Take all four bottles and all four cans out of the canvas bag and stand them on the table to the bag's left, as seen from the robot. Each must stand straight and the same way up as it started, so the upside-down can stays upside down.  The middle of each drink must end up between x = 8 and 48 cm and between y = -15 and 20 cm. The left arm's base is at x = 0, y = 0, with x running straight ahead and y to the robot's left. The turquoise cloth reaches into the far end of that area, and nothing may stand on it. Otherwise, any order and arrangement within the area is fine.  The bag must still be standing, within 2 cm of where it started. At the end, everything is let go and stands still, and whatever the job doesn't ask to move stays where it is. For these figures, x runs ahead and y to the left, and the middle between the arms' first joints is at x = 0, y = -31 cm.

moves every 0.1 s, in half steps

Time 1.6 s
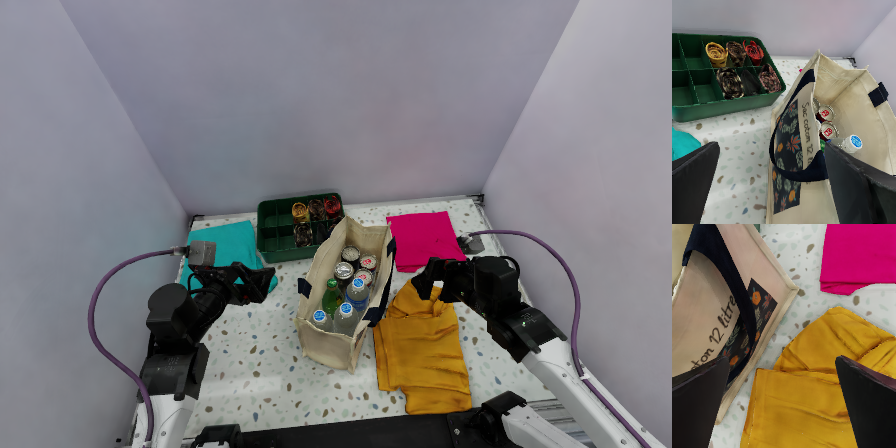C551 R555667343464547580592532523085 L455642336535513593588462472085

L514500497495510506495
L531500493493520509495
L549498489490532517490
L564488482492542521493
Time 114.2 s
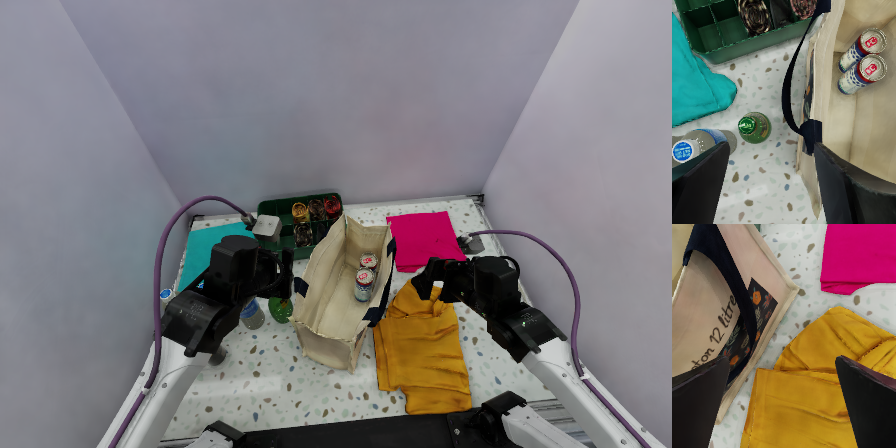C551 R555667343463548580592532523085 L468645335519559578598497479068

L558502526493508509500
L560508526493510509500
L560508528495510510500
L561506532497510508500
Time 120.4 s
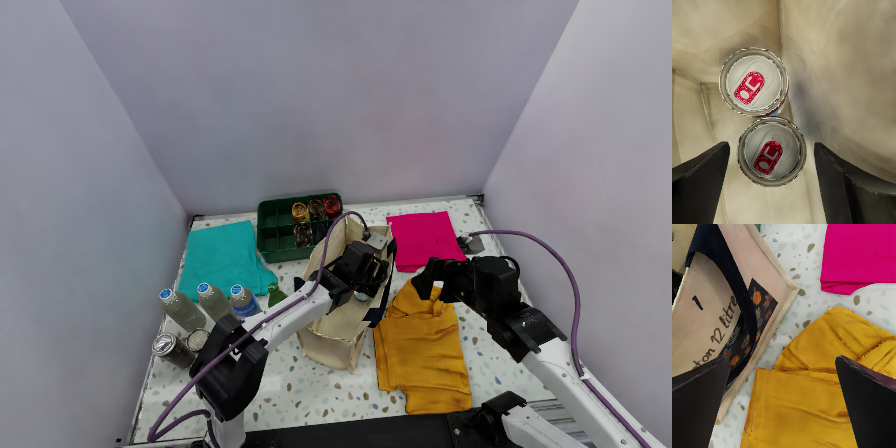C551 R555667343463548580592532523085 L519692357538565565586500449068

L511500513505500494500
L509500511504500496500
L509498511
L507498511
L507498511
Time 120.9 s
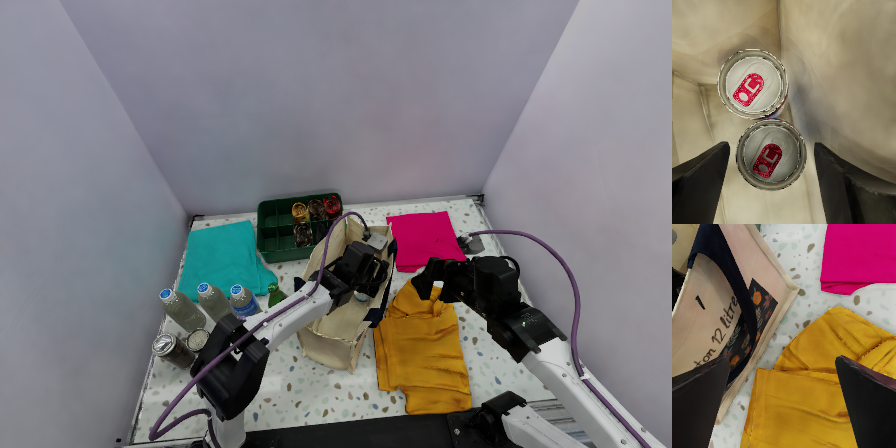C551 R555667343463548580592532523085 L519693358539565565586500449068

L507498511
L507496509
L505496507
L504496504
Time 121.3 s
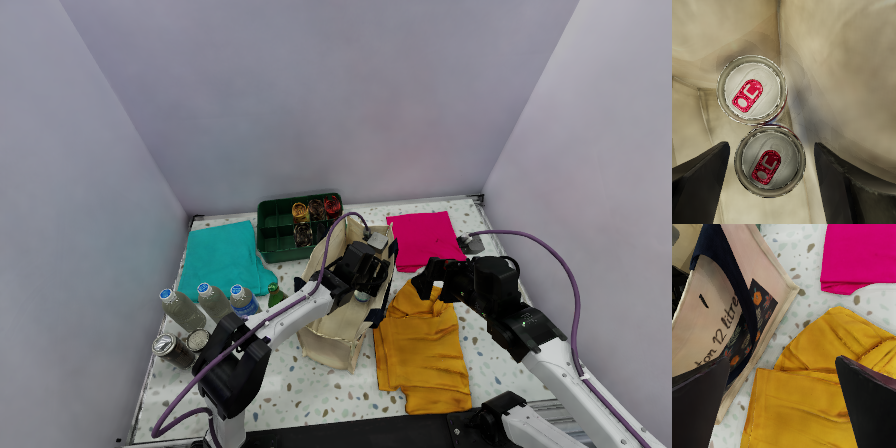C551 R555667343463548580592532523085 L520693359539564566586500449068

L502496502
hold
hold
hold
L500498500500500500491
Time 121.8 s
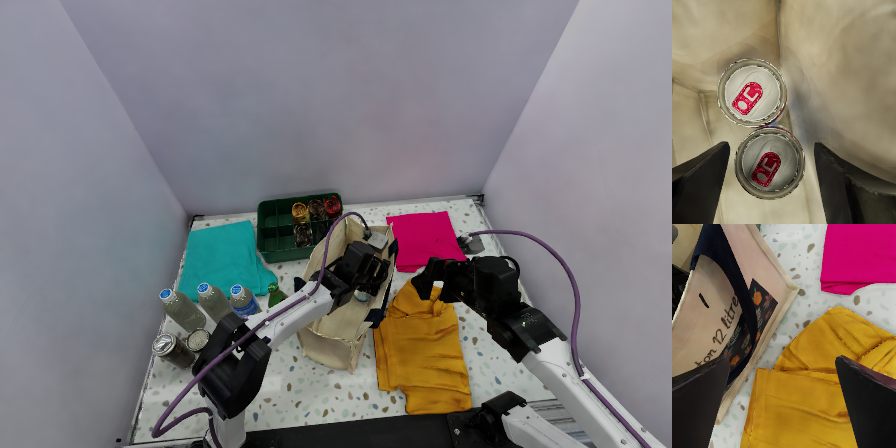C551 R555667343463548580592532523085 L520692359540563566586500449067

L500500500500500500491
L500500500500500500460
L500500500500500500460
L500500500500500500460
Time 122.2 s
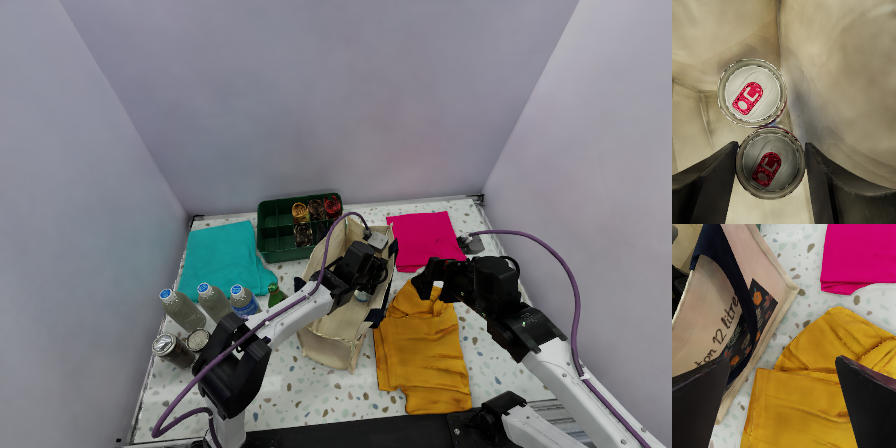C551 R555667343463548580592532523085 L520692359540563567586500449053

L500500500500500500460
L507464509507500495460
L514426517513500489490
L509380511511500489490
L506332505511500489490
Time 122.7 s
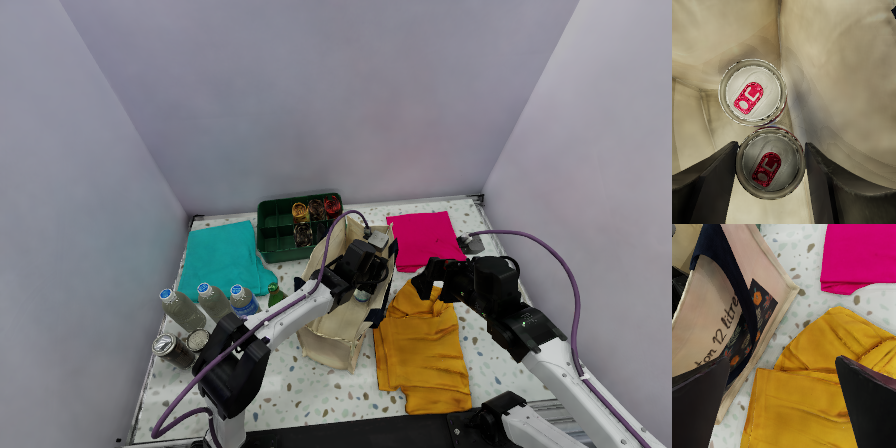C551 R555667343463548580592532523085 L520692359539564566586500449053

L508342505513500487490
L499324492513500487490
L490316477513502489490
L490338477511502489490
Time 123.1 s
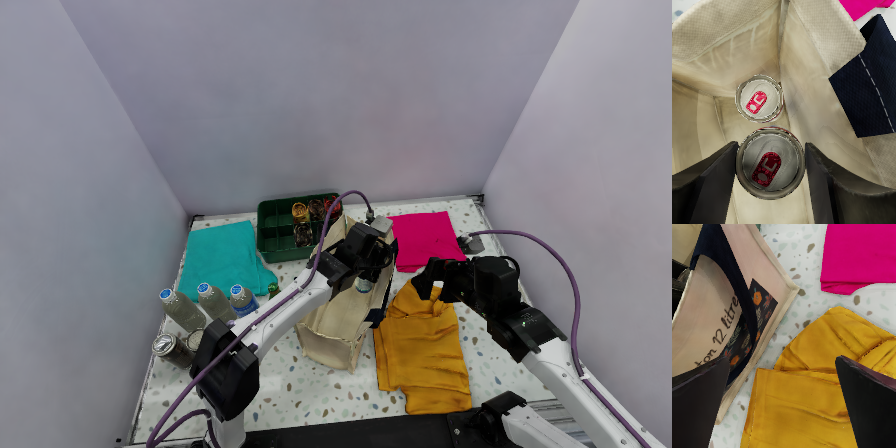C551 R555667343463548580592532523085 L521675359539564566586500449053

L486316475513508487490
L486356477513506489490
L482340474511512491490
L479326472511520491490
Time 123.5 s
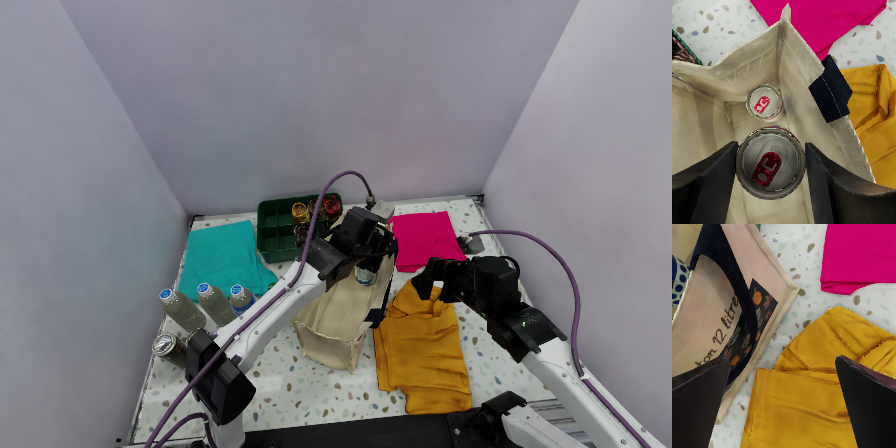C551 R555667343463548580592532523085 L520659357542562566584501446053

L478346474509520491490
L478342478509524491490
L466366473507528495490
L461360464509536495490
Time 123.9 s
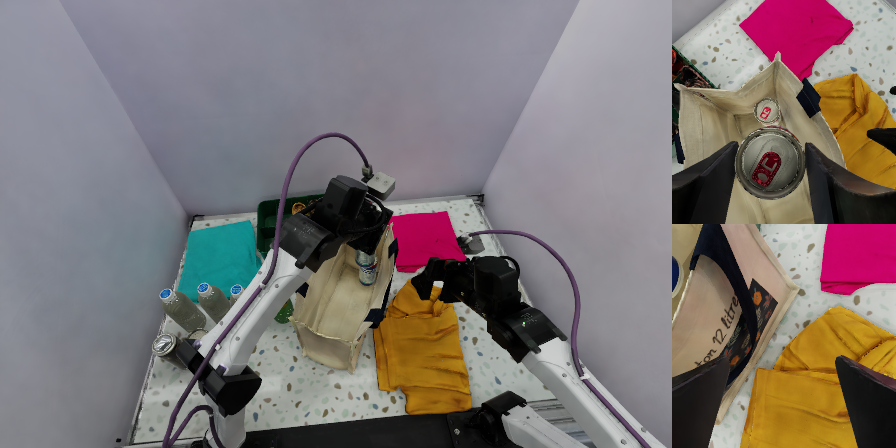C551 R555667343463548580592532523085 L518635356551556565578500438053

L452364453515534489490
L445372442517532486490
L440412438509520491490
L436424436507508493490
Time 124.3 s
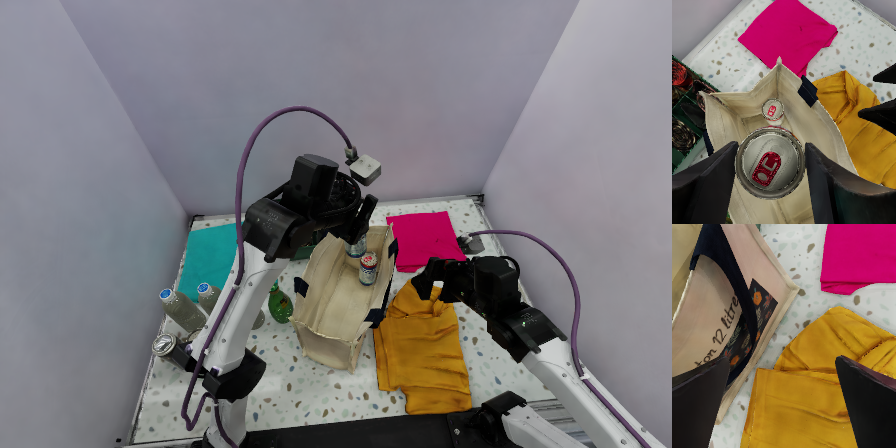C551 R555667343463548580592532523085 L511624354559553561572501431053

L430428437507496495490
L426430437505488494490
L415438440502480496490
L406452449500472500490
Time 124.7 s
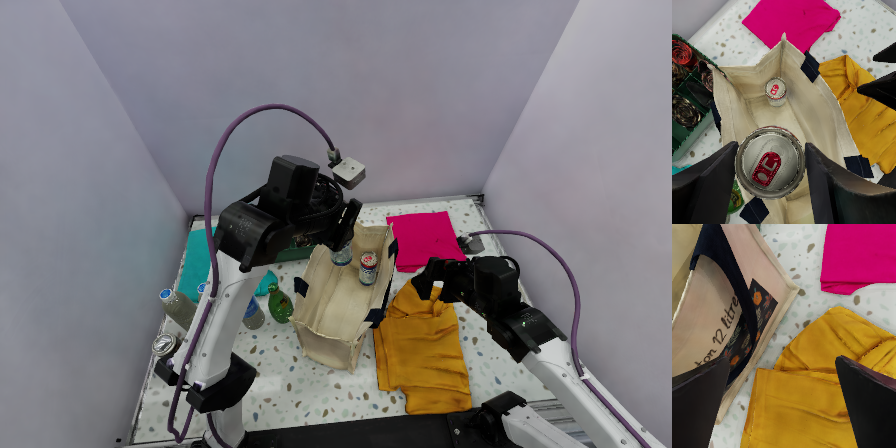C551 R555667343463548580592532523085 L502621346555557561574500433053

L398456450500466500490
L392458449500464498490
L393460445503462494490
L393460443505464492490
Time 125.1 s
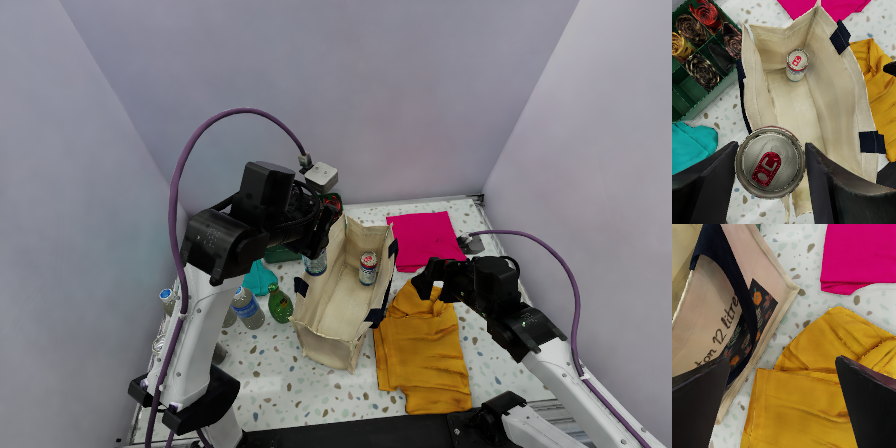C551 R555667343463548580592532523085 L487621341542563565583501445053

L399460446509464491490
L404456453511466489490
L408460457513466489490
L409464461513466489490
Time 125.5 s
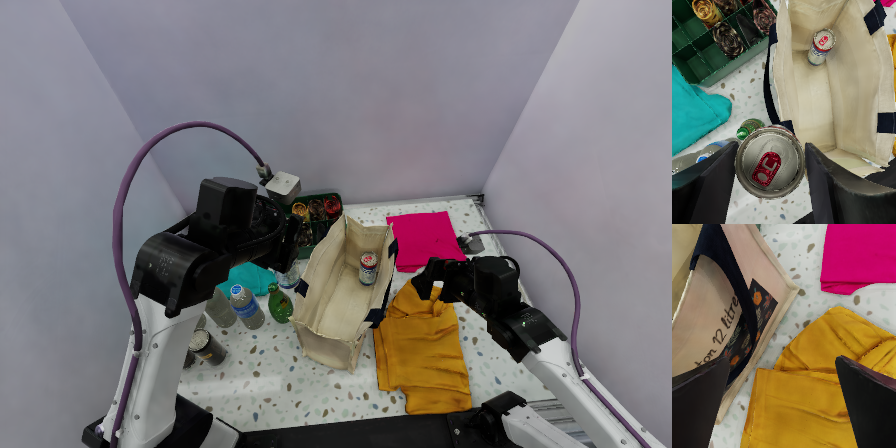C551 R555667343463548580592532523085 L473620333532563571591501458053

L410468459513466489490
L411466459513466489490
L413470460515466491490
L415476460513468493490
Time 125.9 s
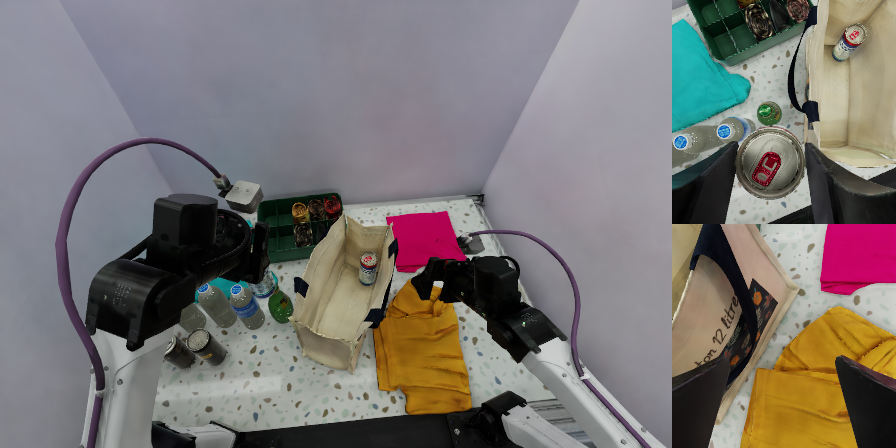C551 R555667343463548580592532523085 L461619328522562575596501471053

L421500462511470493490
L425512467513472493490
L442534476513478493490
L459536488517484494490
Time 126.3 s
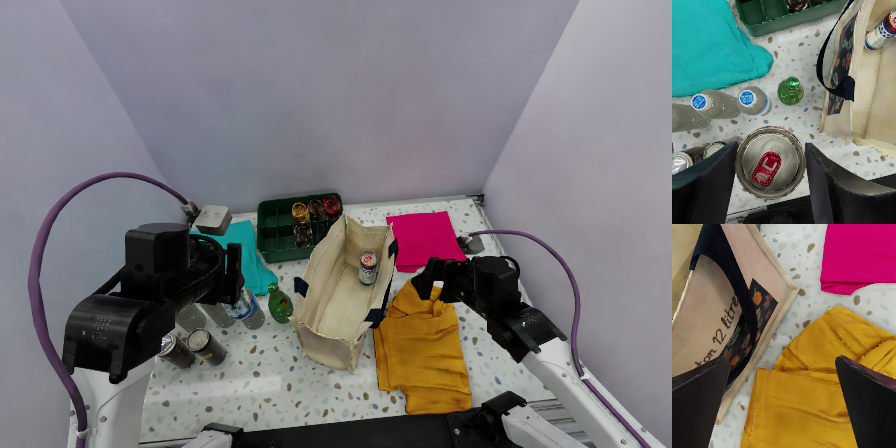C551 R555667343463548580592532523085 L447628320508566575599501488053

L476538504523490494490
L485538515525492494490
L486538519525494494490
L486536521527494495490
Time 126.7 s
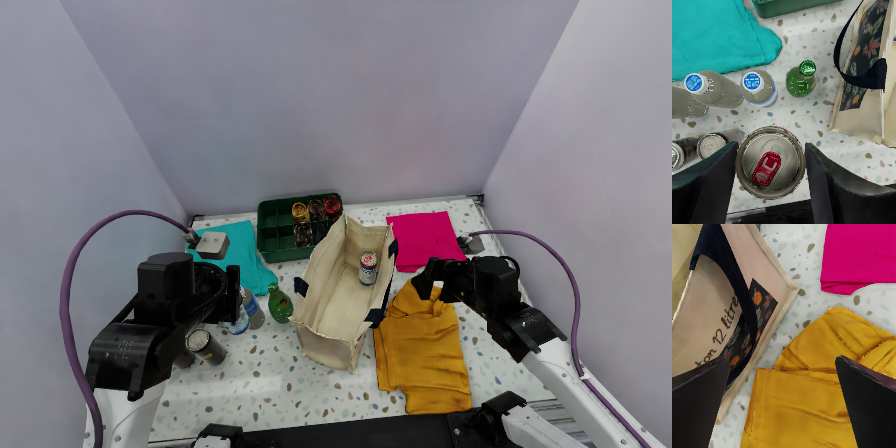C551 R555667343463548580592532523085 L443643318504567575600501493053

L484534523527494495490
L484536521526494497490
L486536523524494496490
L486538523524496496490
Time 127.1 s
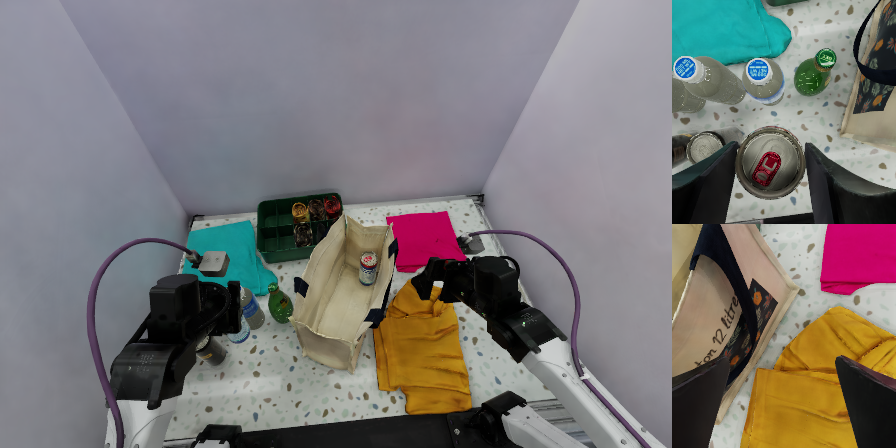C551 R555667343463548580592532523085 L440656317501566575600501498053

L484538523524496498490
L482540522524494498490
L484538523524496498490
L484538523524496498490
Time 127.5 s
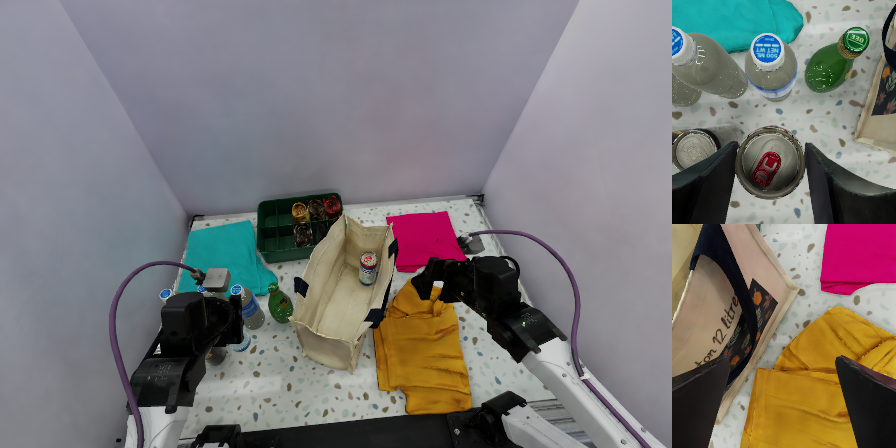C551 R555667343463548580592532523085 L437670316498566575600501502053

L484538525524496498490
L485540527524498500490
L489538527524500500490
L491532529524502500490
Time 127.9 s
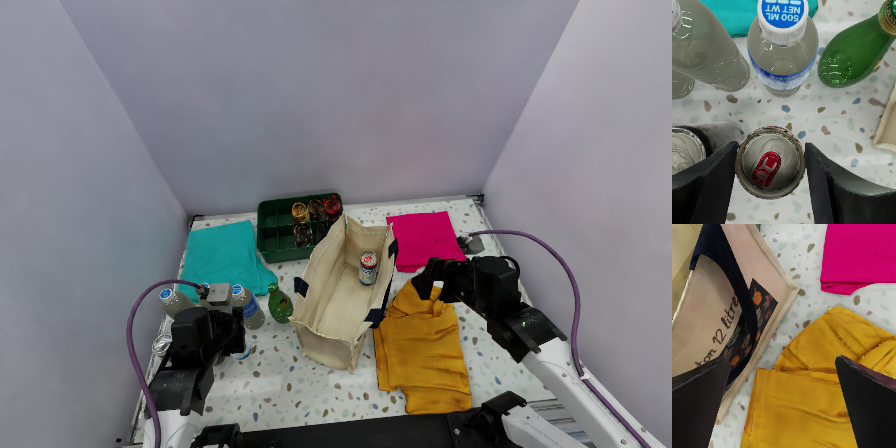C551 R555667343463548580592532523085 L434684316496566575600501505053

L495512532524502500490
L497500532526504501490
L499492532526504501490
L499484530524504500490
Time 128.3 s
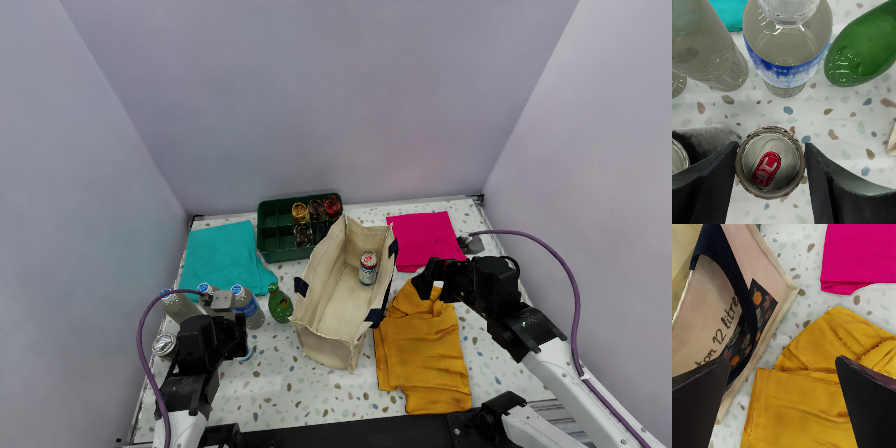C551 R555667343463548580592532523085 L433691316496565576600501505053

L500484524518502500490
L500482520516502498490
L500486516512502497490
L501488514510502497490
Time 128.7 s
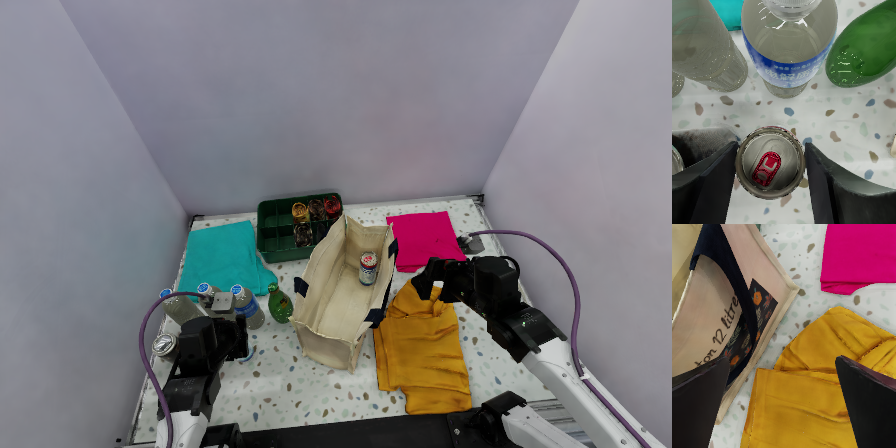C551 R555667343463548580592532523085 L433693316496564577600501505053

L503488512510502499490
L503490510508502499490
L503494506506502499490
L503494506
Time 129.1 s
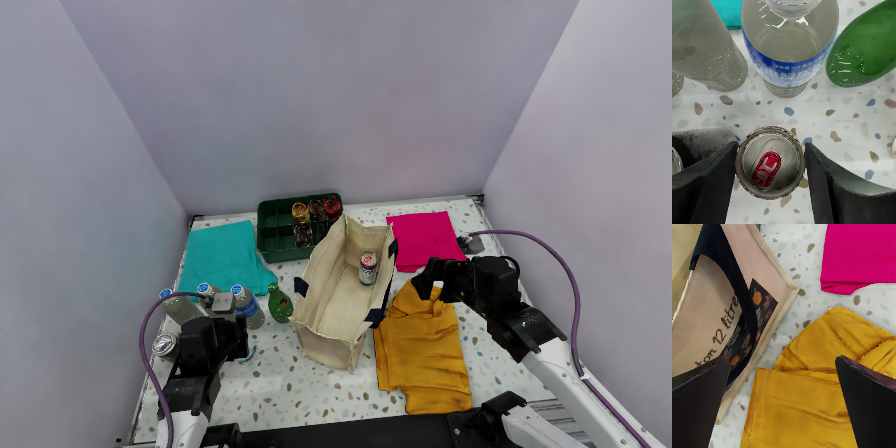C551 R555667343463548580592532523085 L433693316496564577600501505053

L504496504
L504498502504502498490
L504498502
L504498502
L504498502
L504498502
L504498502
L504498504
L504498502
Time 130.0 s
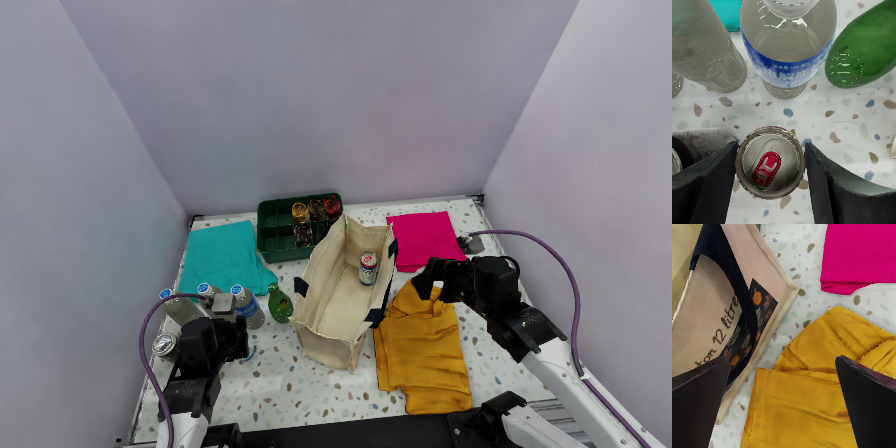C551 R555667343463548580592532523085 L433693316496563578600500505053

L502498502
L502496502
hold
hold
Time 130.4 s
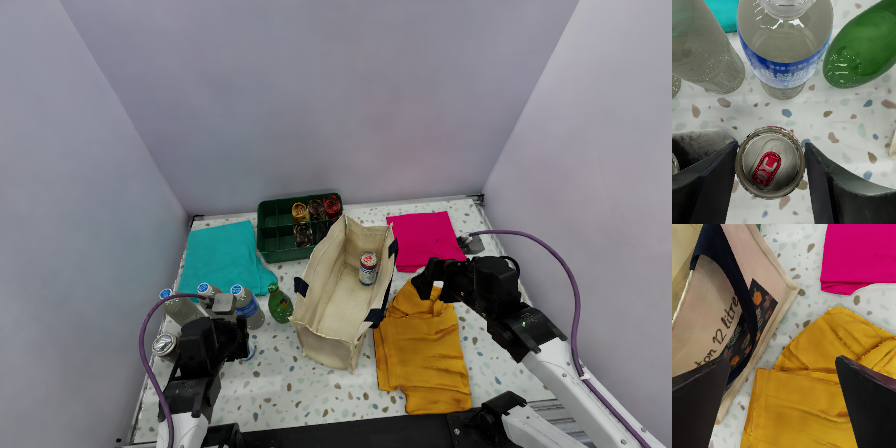C551 R555667343463548580592532523085 L434693317497563578600500504053

hold
hold
L498496502
L498496502
L498496502500500500517
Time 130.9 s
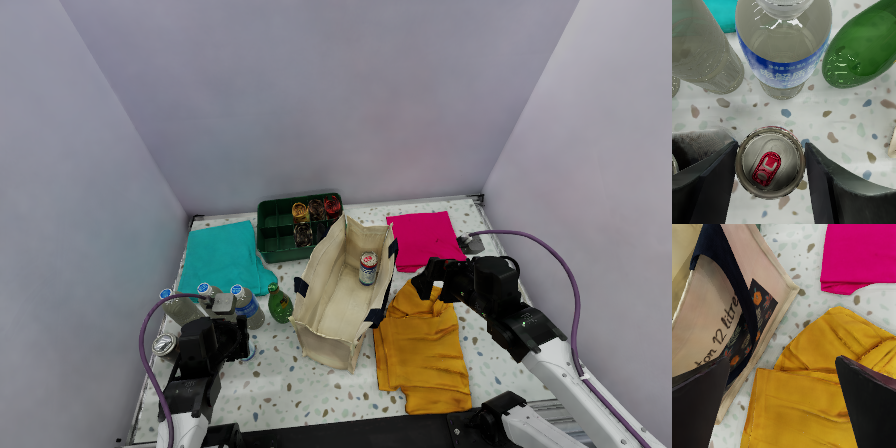C551 R555667343463548580592532523085 L434693317497563578600500504053

L498496502500500500517
L498496502500500500516
L500496500
L501460492
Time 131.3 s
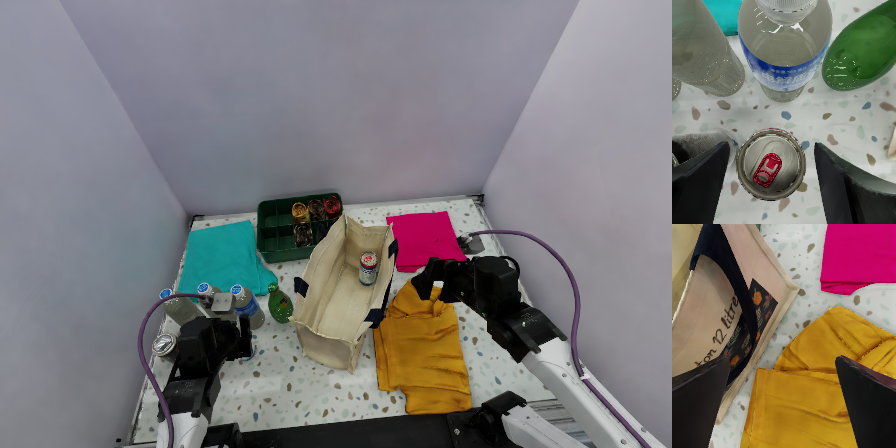C551 R555667343463548580592532523085 L434693317497562578600499504068

L503424486
L521396494498506500500
L538400498494512499500
L554430501488516499500
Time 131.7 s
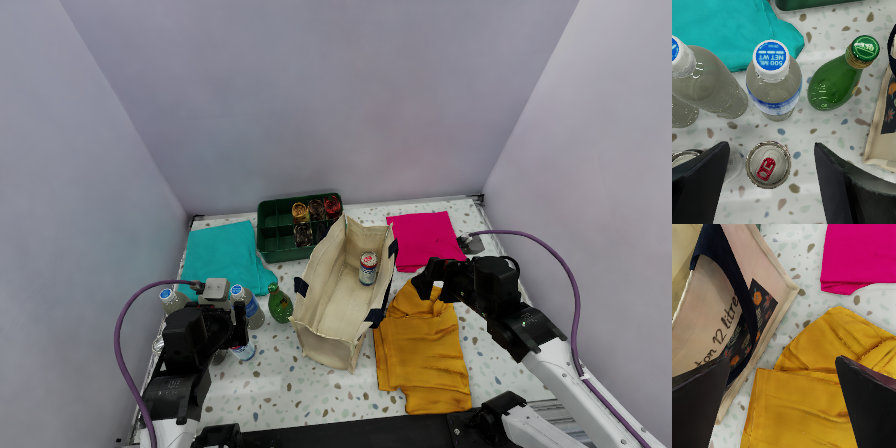C551 R555667343463548580592532523085 L436674320500555584600500500068

L556458505482514498500
L549476509480510500500
L545474512482508500500
L545462516488508501500
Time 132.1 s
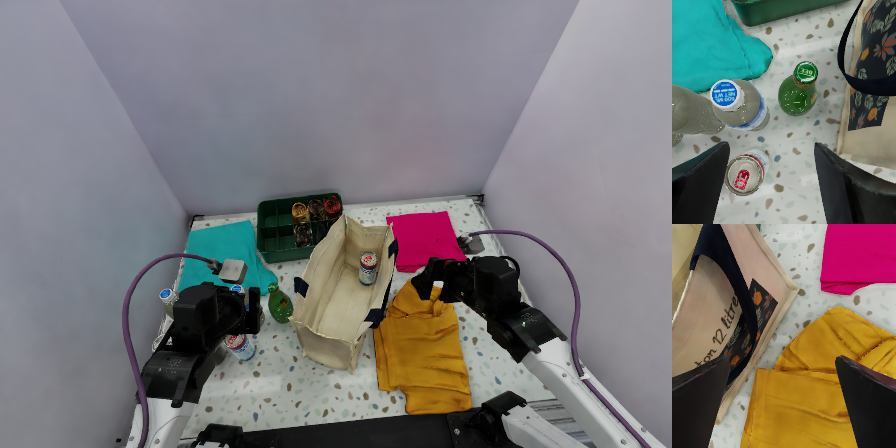C551 R555667343463548580592532523085 L447663324511558581599500486068

L544456518490508501500
L544454518492508501500
L544458518490508501500
L544458518492508501500
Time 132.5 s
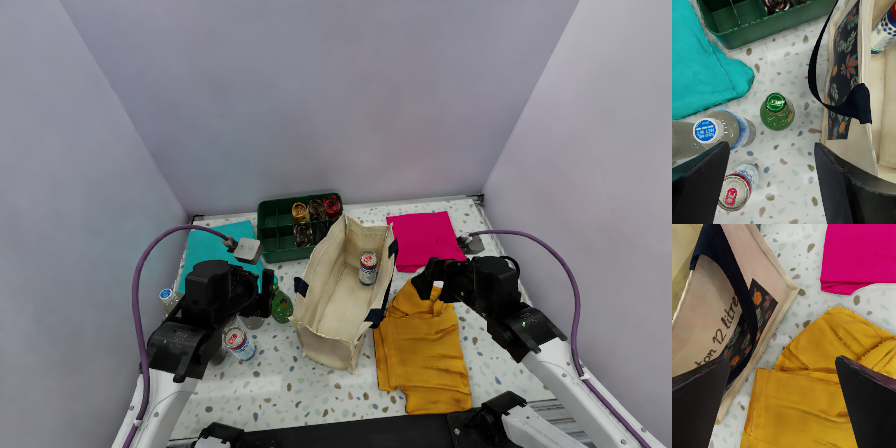C551 R555667343463548580592532523085 L456654330519558580597500477068

L546458521490508501500
L552468523490510501500
L556476525490510503500
L562492528490510503500
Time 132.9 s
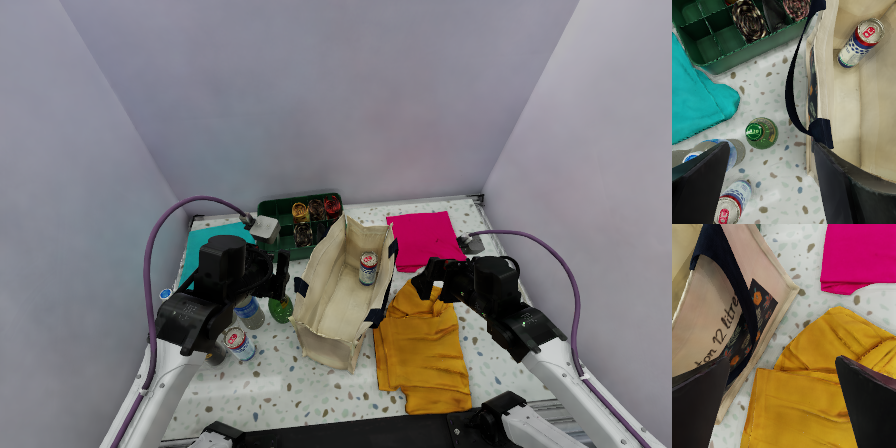C551 R555667343463548580592532523085 L466645336526557578595500469068

L563502532490510503500
L565510534492508503500
L567512539492506501500
L568510541494506501500
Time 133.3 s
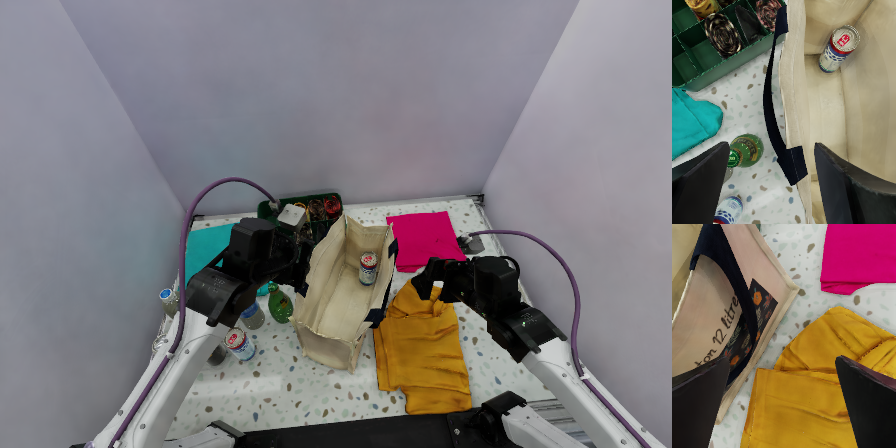C551 R555667343463548580592532523085 L477646342532560574592500460068

L570504547498506500500
L572502549500506500500
L574502549502508500500
L576500549502508498500
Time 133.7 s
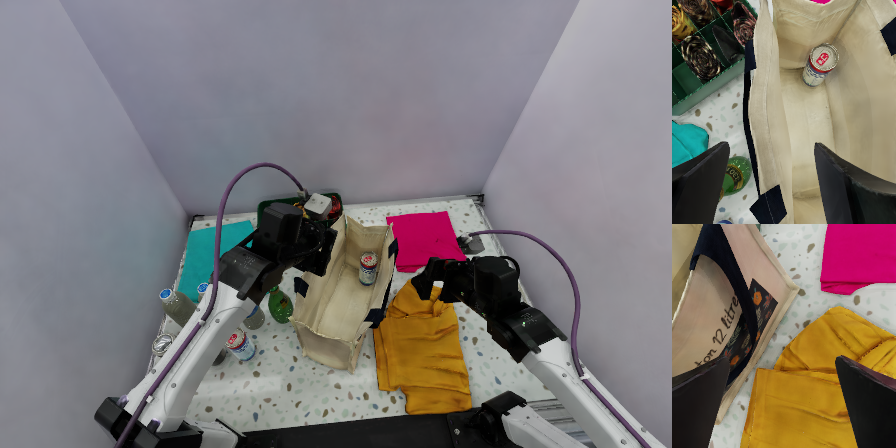C551 R555667343463548580592532523085 L489646350537560571589500454068

L574500549502508498500
L576500549500510500500
L578500548500510500500
L578506546500512500500
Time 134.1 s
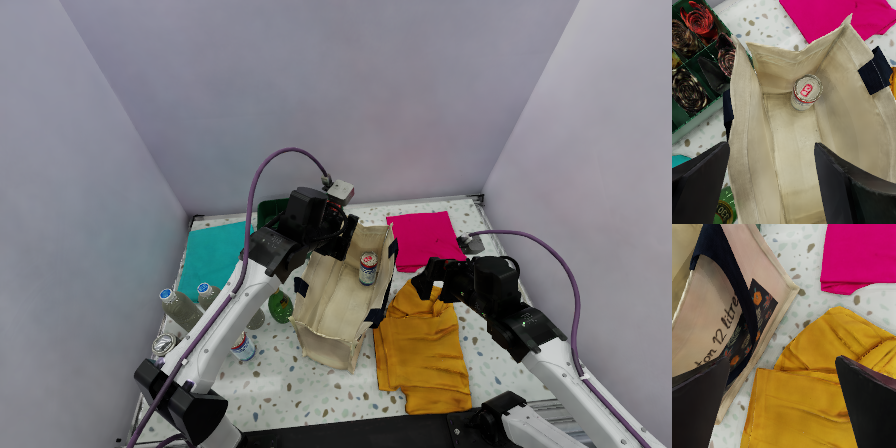C551 R555667343463548580592532523085 L500645359541558570586500450068

L577516540498514502500
L573532535496514502500
L571542535496514504500
L560566524496512504500
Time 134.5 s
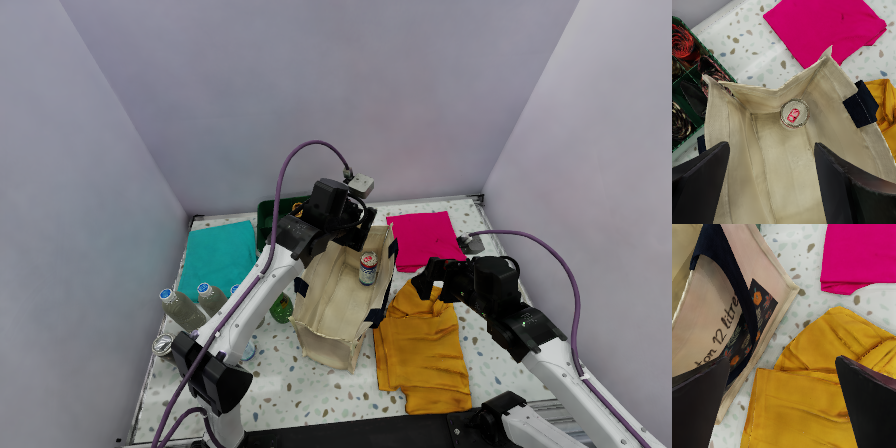C551 R555667343463548580592532523085 L510648366545558568584499446068

L550578521498510504500
L537586514500506502500
L529596511
L529602511
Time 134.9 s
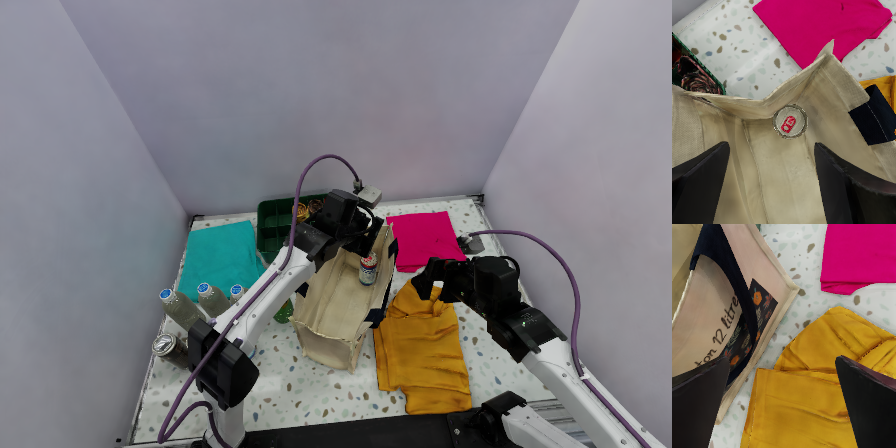C551 R555667343463548580592532523085 L515662369546560566582499443068

L531594511
L527560511
L529558511
L527558509
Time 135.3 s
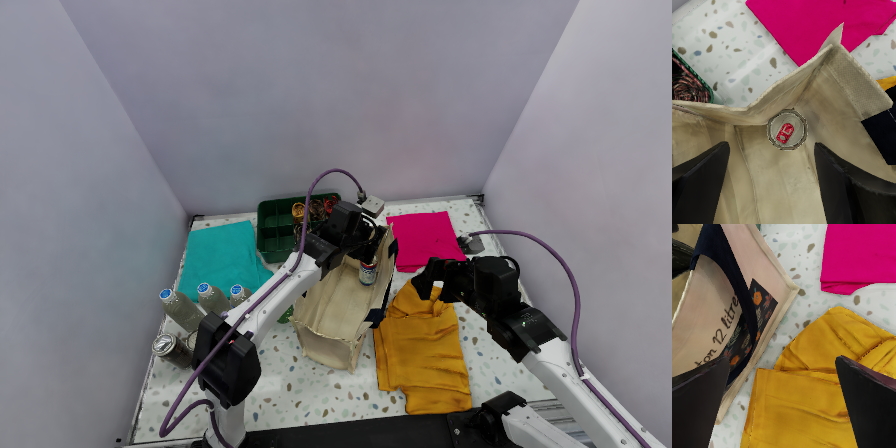C551 R555667343463548580592532523085 L518670371548558566582499442068

L526564504
L520566500
L516560498
L514552497
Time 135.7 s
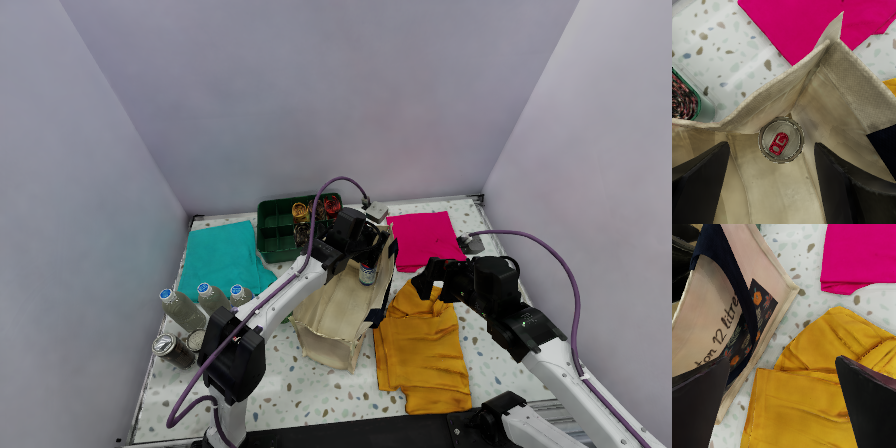C551 R555667343463548580592532523085 L521676371549557566581499441068

L512546497
L512546497
L509550495496498504500
L509550495493496505500
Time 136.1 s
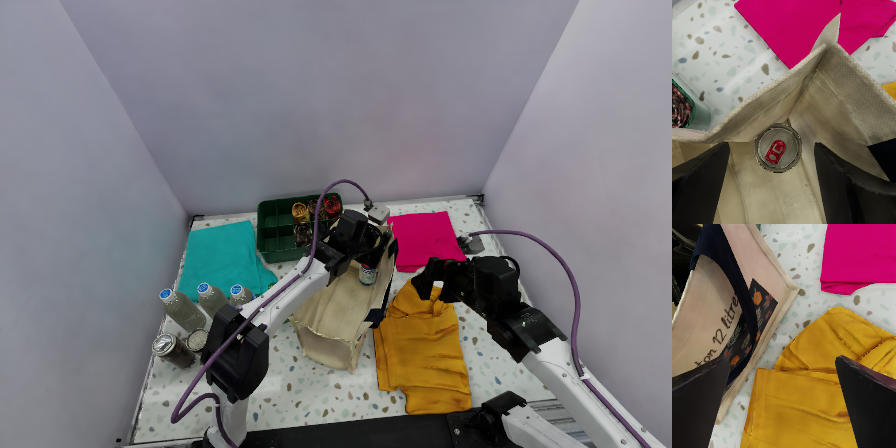C551 R555667343463548580592532523085 L523678372550556566580499441068

L505548492493496505500
L507542493493496505500
L505538492496496504500
L503534492496496504500
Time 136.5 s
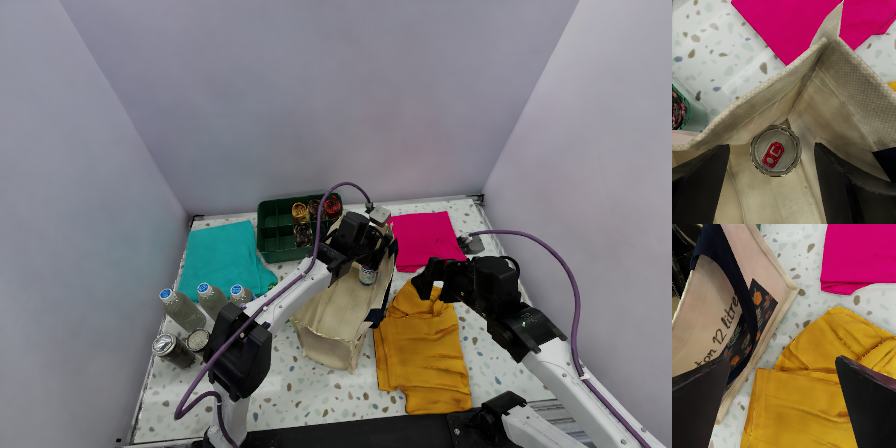C551 R555667343463548580592532523085 L523680372550556566580499440068

L501534492496496504500
L499532490493496505500
L499534490493496505500
L499534490493496505500
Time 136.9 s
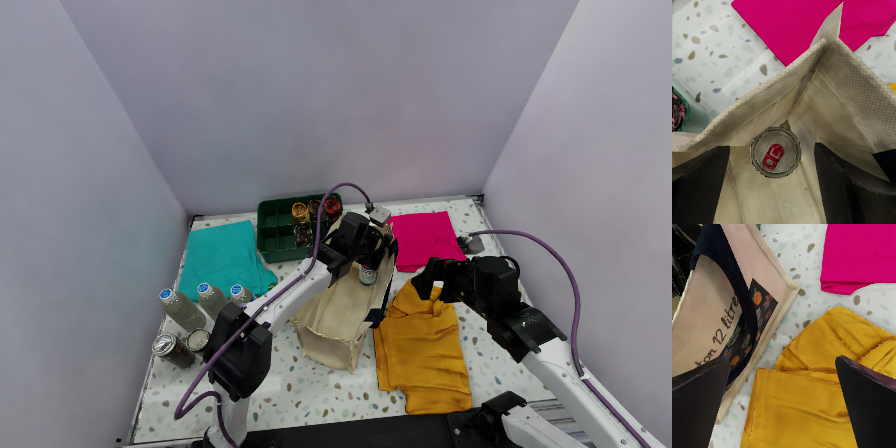C551 R555667343463548580592532523085 L524680373550556566580499440068

L499532490493496505500
L499530490493496505500
L499524494494496503500
L496514496
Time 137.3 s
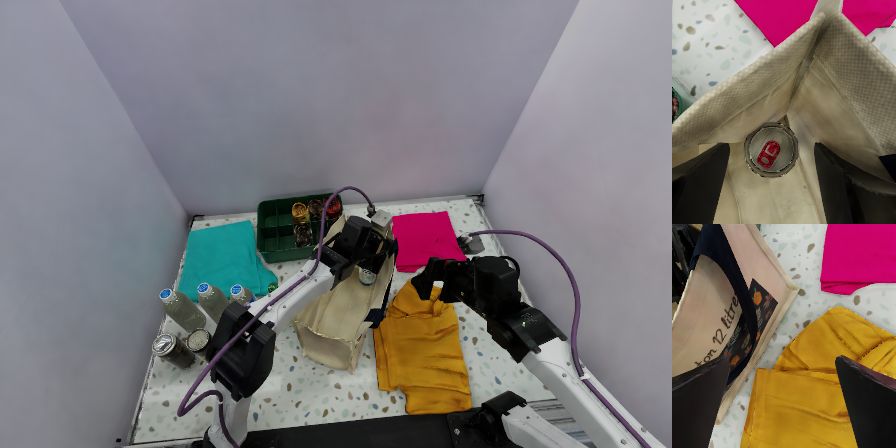C551 R555667343463548580592532523085 L524683372548558566581500441068

L496506498
L496502498
hold
hold
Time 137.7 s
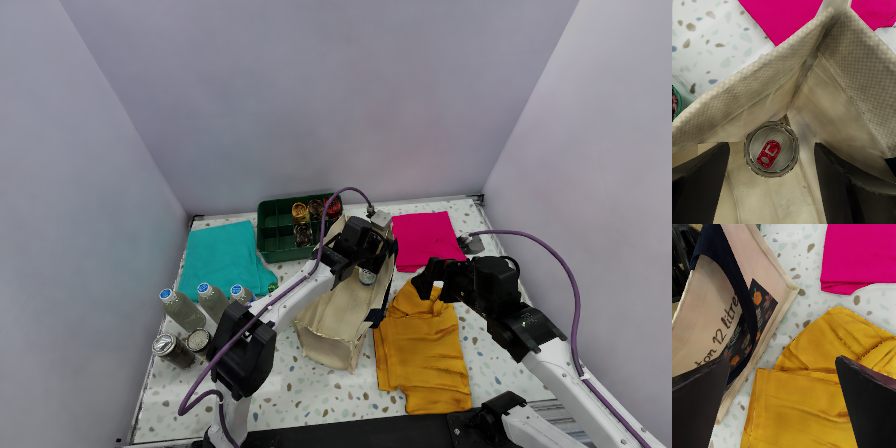C551 R555667343463548580592532523085 L524684372547559566582499442068

hold
hold
hold
hold
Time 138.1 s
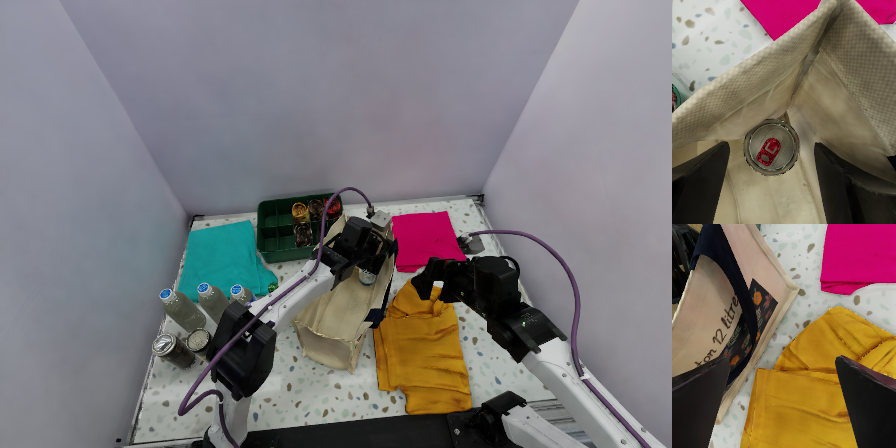C551 R555667343463548580592532523085 L523684371547560565582499442068

L500496500
L500496502
L502508504
L503520506
L505528509
L507528509
